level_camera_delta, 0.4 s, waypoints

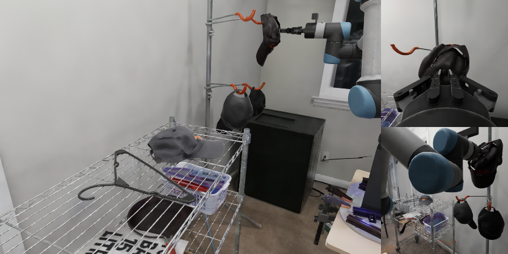R 488 -16 1456, -89 0 47, 47 0 89, 19. Camera 406, 0 34 94, 100 0 0

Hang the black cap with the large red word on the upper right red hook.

R494519502500500500482
